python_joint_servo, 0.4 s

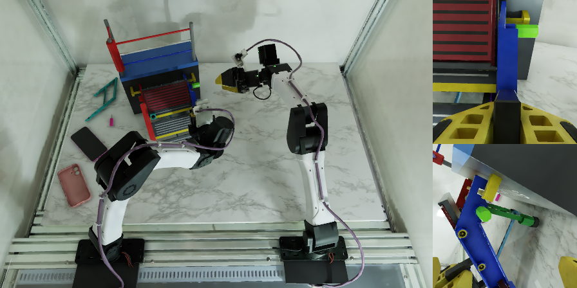R joints 12 147 130 -36 -69 10, 535 -38 149, 4 96 -28, 49 -26 -83, 92. L joints -48 117 67 20 -63 -27, 422 45 130, 93 29 -24, 30 -95 1, 14. Camera -170 -5 946, 50 -1 -87, -1 -100 1
right.servo_j([0.217, 2.560, 2.277, -0.622, -1.204, 0.173])
right.gripper.move(0.092)
left.servo_j([-0.840, 2.037, 1.166, 0.351, -1.105, -0.475])
left.gripper.move(0.014)

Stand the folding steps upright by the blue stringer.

right.gripper.move(0.093)
left.servo_j([-0.840, 2.037, 1.157, 0.368, -1.099, -0.467])
left.gripper.move(0.027)
